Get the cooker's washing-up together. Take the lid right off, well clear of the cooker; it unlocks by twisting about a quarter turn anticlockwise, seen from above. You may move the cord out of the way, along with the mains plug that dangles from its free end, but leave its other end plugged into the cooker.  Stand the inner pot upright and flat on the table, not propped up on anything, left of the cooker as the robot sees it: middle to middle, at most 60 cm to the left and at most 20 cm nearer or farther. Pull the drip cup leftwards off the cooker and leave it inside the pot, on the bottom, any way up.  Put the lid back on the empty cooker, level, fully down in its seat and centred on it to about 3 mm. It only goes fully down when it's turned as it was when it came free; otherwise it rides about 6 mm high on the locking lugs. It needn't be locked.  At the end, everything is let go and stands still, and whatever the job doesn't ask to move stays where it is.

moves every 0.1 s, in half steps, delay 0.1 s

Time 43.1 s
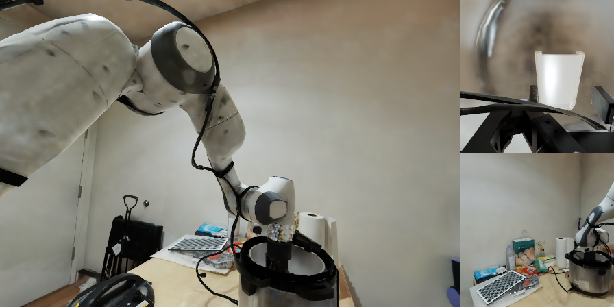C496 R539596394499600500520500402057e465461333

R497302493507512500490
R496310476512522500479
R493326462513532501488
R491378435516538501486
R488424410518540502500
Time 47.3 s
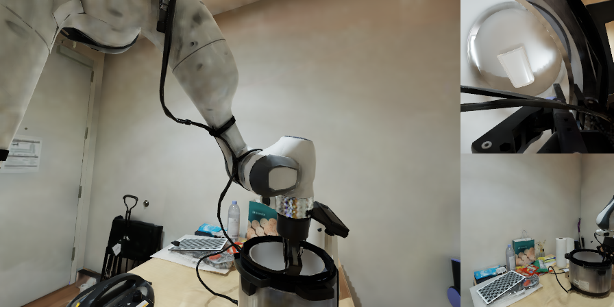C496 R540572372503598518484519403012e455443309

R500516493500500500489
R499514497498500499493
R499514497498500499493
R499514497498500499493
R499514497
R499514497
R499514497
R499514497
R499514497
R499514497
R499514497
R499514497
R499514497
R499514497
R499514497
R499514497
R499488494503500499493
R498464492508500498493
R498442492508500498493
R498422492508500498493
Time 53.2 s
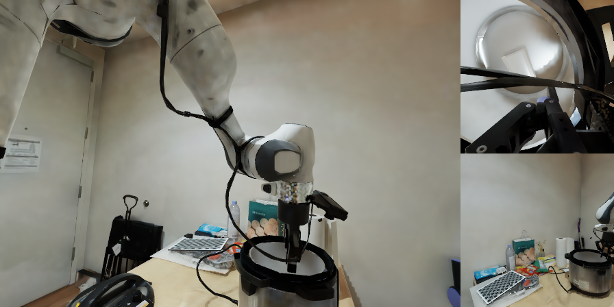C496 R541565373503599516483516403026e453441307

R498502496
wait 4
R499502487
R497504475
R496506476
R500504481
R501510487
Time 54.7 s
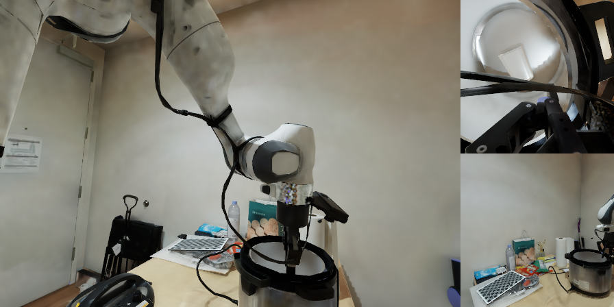C496 R539565372503598517483518403025e452441305

R504548493
R505552492
R508550491494500501494
R509548489496500500494
R509540489498500499490
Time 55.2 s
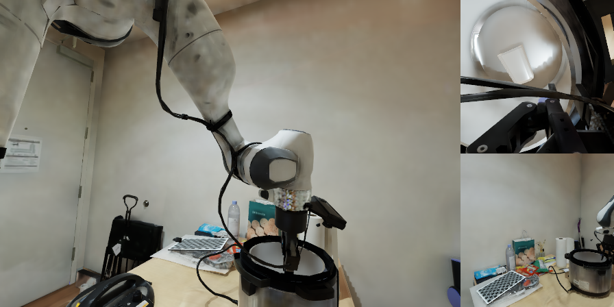C496 R539569372502598517484518403022e453441307

R511532493501500498495
R510526492501500498495
R512520496
R510520495498500499486
R510518495498500499486
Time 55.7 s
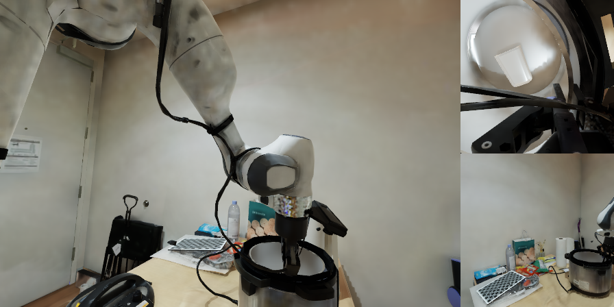C496 R539572372503598519484519403012e454442308

R509516496498500499489
R510514499498500499493
R510514499498500499493
R510514499498502499493
R510514499
R510514499
R510514499
R510514499
R510514499
R510514499
R510514499
R510514499
R510514499
R510514499
R510514499
R510514499
R509510501498500499514
R510504504500500500505
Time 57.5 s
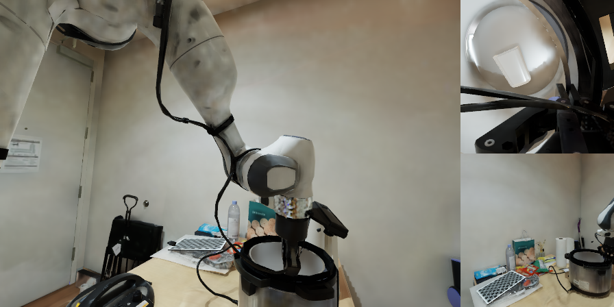C496 R539572371503598519484519403007e454442308

R513506506500500500505
R513508501
R512508503
R511512505
R510516504
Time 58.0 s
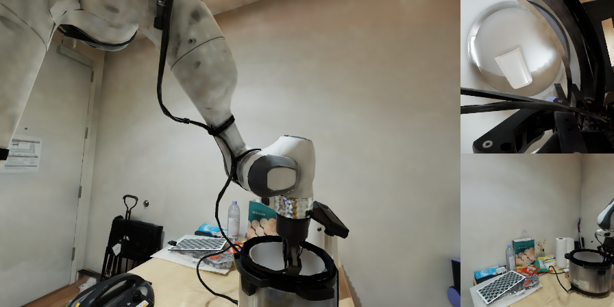C496 R539572372503598519484520403011e454442308

R508518503
R506518502
R506518502
R506518502497500501488
R506518502497500501488
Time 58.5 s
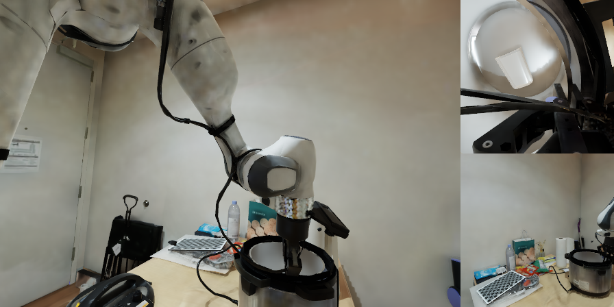C496 R539572372503598520484520403010e455442308

R506518502497500501491
R503512502498500499493e510504506
R503512502498500499493
R503512502498500499493
R503512502
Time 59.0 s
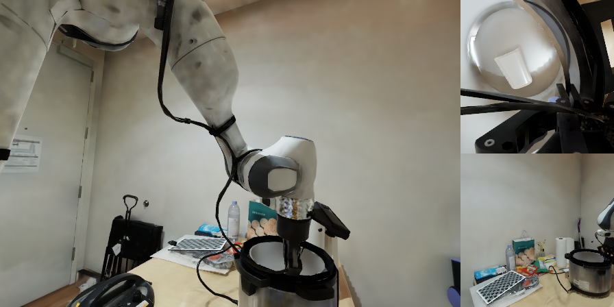C496 R540572371503598520484520403007e455442308

R503512502
R503512502
R503512502
R503512502
R503512502
R503512502
R503512502
R503512502
R503512502
R503512502
R503512502
R503502499
R500494496501500498493
R500486493
R501478491504500498493
R501470491
R501462491
R498460492
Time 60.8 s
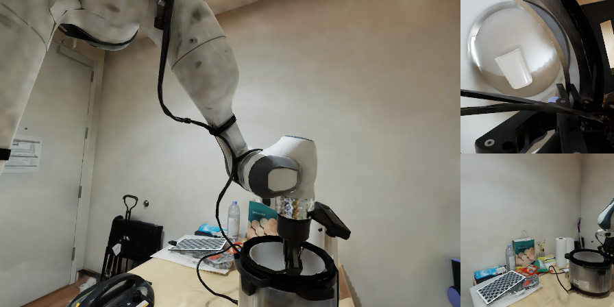C496 R540572371503598520484520403007e455442308

R497458493
R497458498
R497460498
R497460498
R497460498
R497460498
R497460498
R498462496
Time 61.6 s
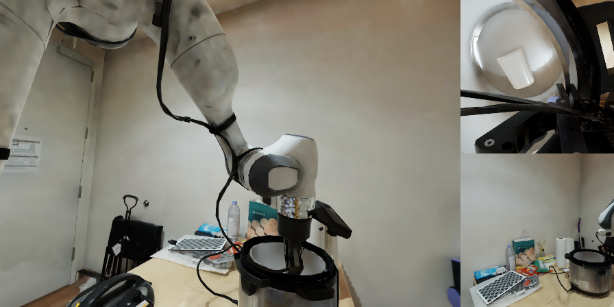C496 R540571371503598521484521404007e454442306

R498468496
R499478497
R499488497
hold
R500506500
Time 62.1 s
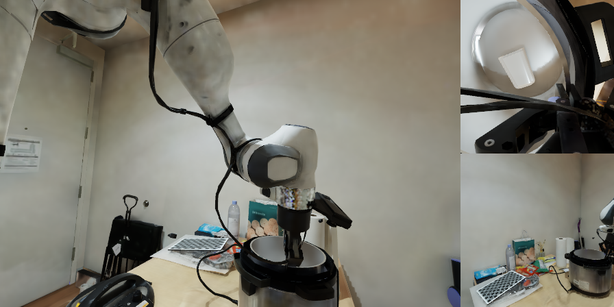C496 R539566370504597522485523404007e452440304

R502508501
R502508501
R501508503502500501493
R502508504
R501508506
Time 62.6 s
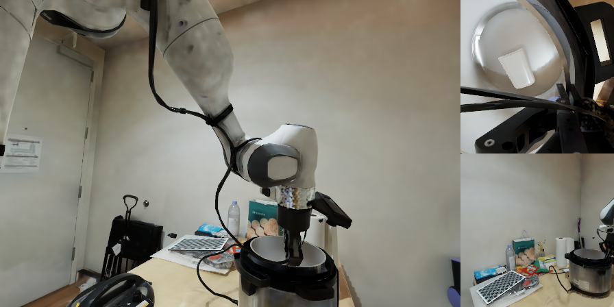C496 R539566370504597522484523404007e452440303

R503508507504500500493
R503508507
R503508507
R503508507
R503508507
R503506507
R506502506
R506500506
R506496506
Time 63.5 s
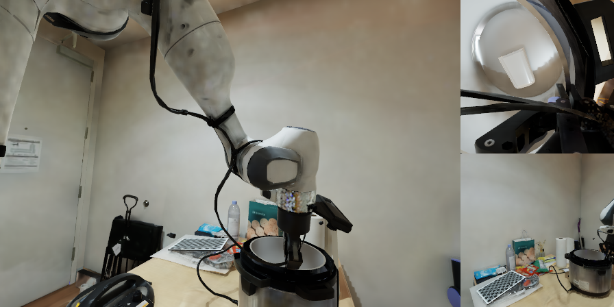C496 R539567370503597523484524404007e452440304

R506496506
R506494506
R504496505
R501496506
R500498504
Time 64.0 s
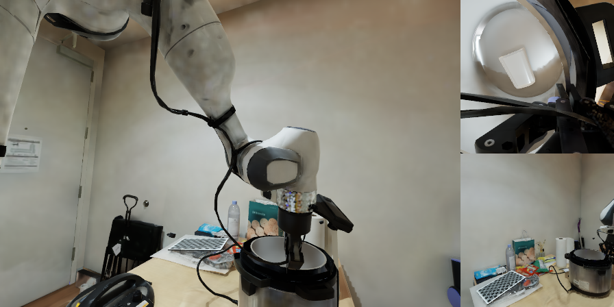C496 R540567371504597524484524404007e452440304

R500498504
R500498504
R497490501
R498484496497500501493
R497474493
R497464493
R495456490
R493450489
R492448486493502503492
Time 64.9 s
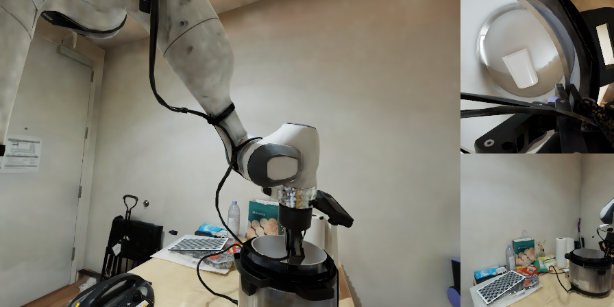C496 R541564372505597525485526405008e451440303

R491448485493502503492
R490448482492502505492
R491450480492502505492
R492450479492502505492
R494450480493504503492
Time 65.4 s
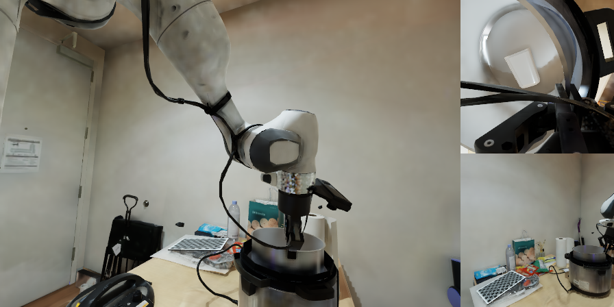C496 R540557372505597525486526404008e449439300

R494450480493504503492
R492450479493504503492
R493450477492504505492
R493450477492504505492
R496452476492504505492
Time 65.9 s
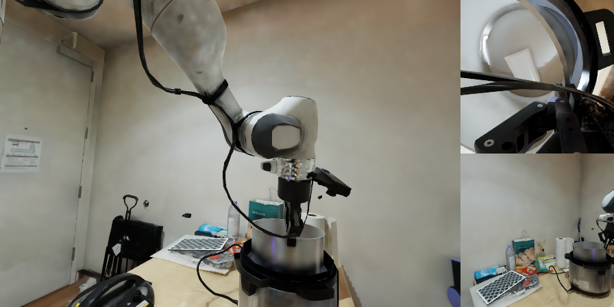C496 R540549373505597526486526405008e446438297

R496452476493504503492
R498452477493504503492
R496452476492504502492
R496452476491504504492
R496452476491504504492
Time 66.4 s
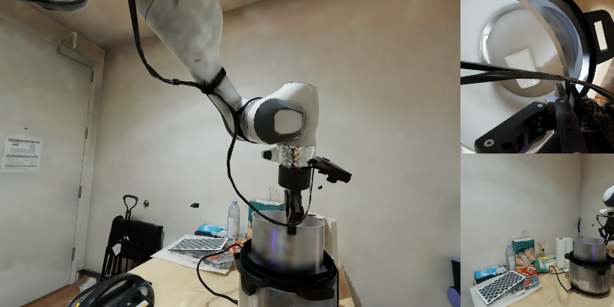C496 R540542373505596526486526405008e444437294

R498452477491504504492
R498452477492504502492
R499452476492504502492
R499452476492504502492
R499454476492504502492
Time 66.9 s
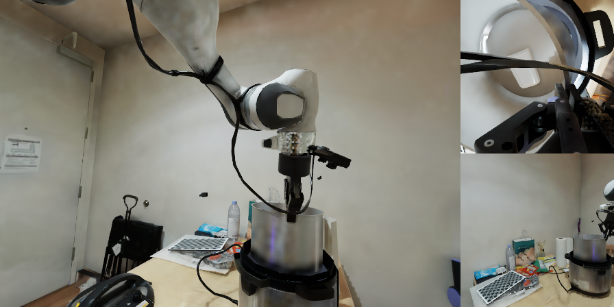C496 R540534373504596526486526404008e442436292

R499454476492506502492
R499454476492506502492
R499454476492506502492
R499452476492506502492
R499452476491506504492
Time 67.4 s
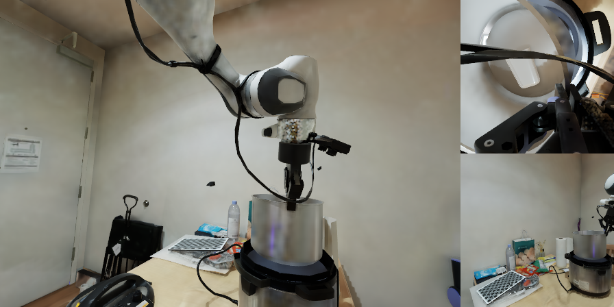C496 R540527373504596526486527405008e440436290

R501464477491506504492
R502478475492506502492
R503488476492506502492
R502494475490506501492
R502496475490506501492
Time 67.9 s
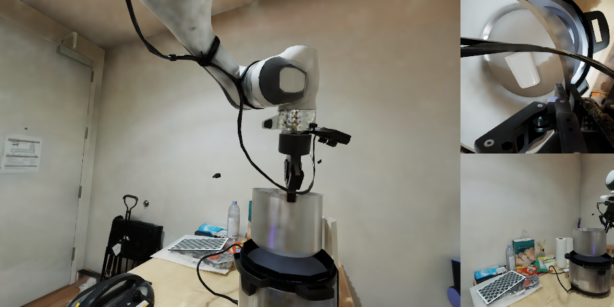C496 R539523373504596527486527405008e440436290

R501496477490506501492
R500494481493504503492
R500492488
R502494494
R501498498
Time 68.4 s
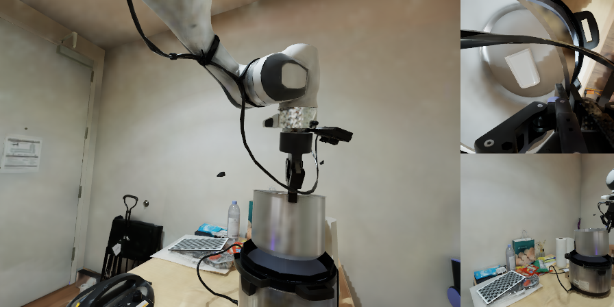C496 R540522370503597523484523404008e439436289

hold
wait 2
R500486500496500500492
R498468499493500500492
R493446503489500502492
R486428510487500501492
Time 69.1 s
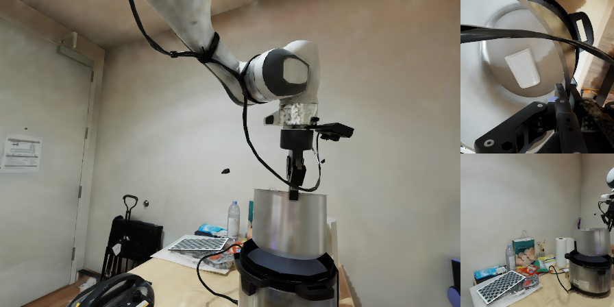C496 R540520369503598520483520403008e439436289

R469424516485502502492
R452426520485502502492
R433440524485504502492
R420452525487504501492
R438472520493502500492
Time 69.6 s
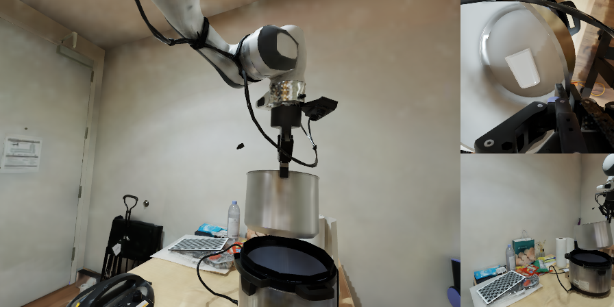C496 R530505370501600510481510402008e437436288

R434484518496504500492
R428490513496504500492
R436498512
R424504511497504501492
R414510512
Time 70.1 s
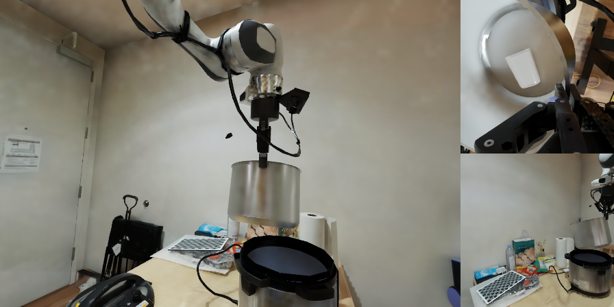C496 R520502373501600507478507403008e433436286

R421512509498504499492
R414514509499504497492
R410516512501504498492
R418518510501504498492
R414522509501504498492
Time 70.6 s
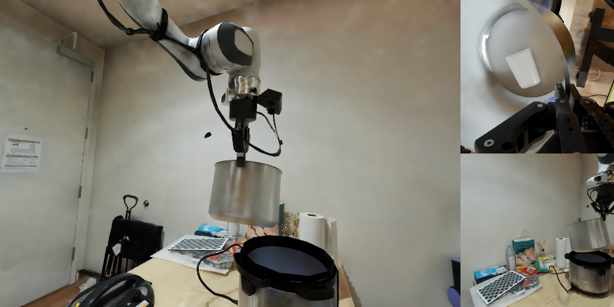C496 R505502376501600505475505403008e427436281

R410524512503506499492
R419524513504504498492
R416528518506504499492
R412532520506506499492
R422532522507506500492
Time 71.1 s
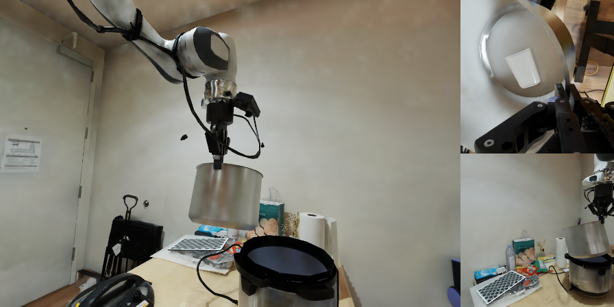C496 R490505376502600502472503404008e422437276

R420538525509506501492
R418542529510506499492
R427540525512504500492e487508468
R425546526510504499492e489508469
R422550526511506502492
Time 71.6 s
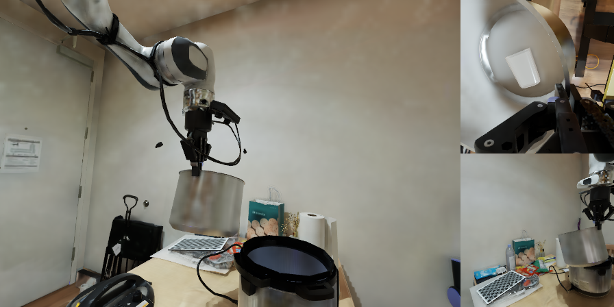C496 R475510379502600501468502405008e418438272

R433546524511506502492
R430554525509506501492
R430560525509506501492
R438556523509506501492
R438562523509504501492
